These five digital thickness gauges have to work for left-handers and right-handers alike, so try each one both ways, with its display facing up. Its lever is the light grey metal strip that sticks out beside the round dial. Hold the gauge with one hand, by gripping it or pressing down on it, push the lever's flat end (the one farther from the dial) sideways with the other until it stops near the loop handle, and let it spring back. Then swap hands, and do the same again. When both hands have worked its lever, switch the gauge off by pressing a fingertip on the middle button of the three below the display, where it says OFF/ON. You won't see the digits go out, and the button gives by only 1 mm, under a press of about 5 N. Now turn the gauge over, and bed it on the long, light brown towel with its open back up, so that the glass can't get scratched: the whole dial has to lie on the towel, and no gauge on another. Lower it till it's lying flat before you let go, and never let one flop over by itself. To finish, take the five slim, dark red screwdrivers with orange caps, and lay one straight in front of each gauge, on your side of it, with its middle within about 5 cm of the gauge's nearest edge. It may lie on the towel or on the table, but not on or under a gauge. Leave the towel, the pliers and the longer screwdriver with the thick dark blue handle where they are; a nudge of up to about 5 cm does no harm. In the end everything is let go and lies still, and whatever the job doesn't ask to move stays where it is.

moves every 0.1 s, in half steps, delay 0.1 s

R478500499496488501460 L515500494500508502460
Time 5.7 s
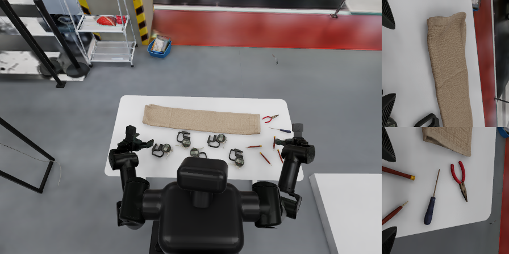C560 R650810411505577564600493501096e606760301 L439814416539561569590490458096e440770292

R453500499494476501460 L530498485499514504460
R439500497494472501460 L541498478499516504460
R430502494494472501460 L547500477499516504460e466492477
R426502495494472499460 L549502474499516504460e460490478
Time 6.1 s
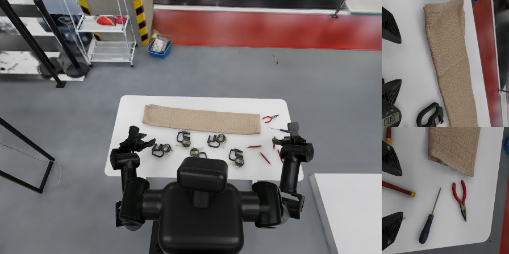C560 R640810411494579561599495516056e608759300 L445813413543562565586492450056e439770291

R427500497492474499460 L548502472499516504460
R427500497492474501462 L552502472498516502463
R429498499494474501476 L551500474498516502477
R429498499494472501490 L549498474499516504490e476492491
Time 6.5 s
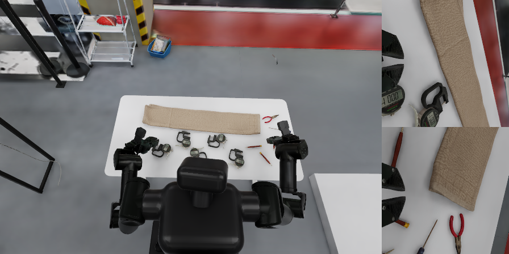C560 R625810410482582555594497535005e611758299 L455813408549564560580494441005e434769287

R427498497494472501500 L549500474499516504500e474490492
R427498499494474501500 L549500474499516504500
R425498499494474501500 L551500474499516504500
R427498499496472501500 L551500474499516504500
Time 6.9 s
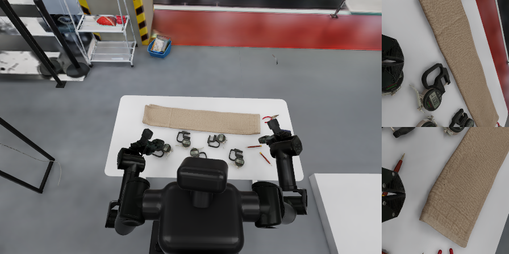C560 R610810409472584547585500552000e613756300 L465812404553565554574496433000e431768286

R427496499496472501500 L551500474499516504500
R427498499494474501500 L551500474499516504500
R427496499494474501500 L551500474499516504500
R429498499494472501500 L549498474498516502500
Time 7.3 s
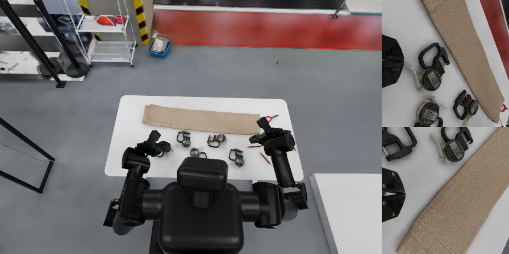C560 R595810409462585537574504567000e614754304 L475812399557567547566497425000e429767286

R429500499494472499500 L549496474498516502500
R429500499494474499500 L549498476499516504500
R427498499494474501500 L551498476501516504500
R429498499494474501500 L549496476501516504500
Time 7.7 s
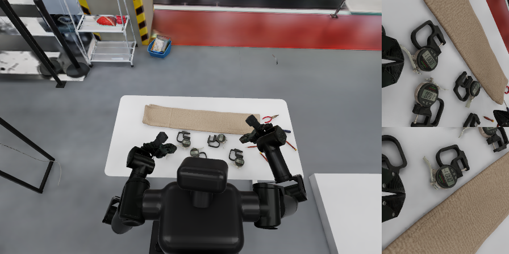C560 R580810408456586525559507580000e613752311 L485812394560569540557498418000e428767287

R425500499494474501500 L549498474499516504500
R425500499494474503500 L549496476499516504500
R423498500494474503500 L551496476499516504500
R425498499494474501500 L549496476501516504500
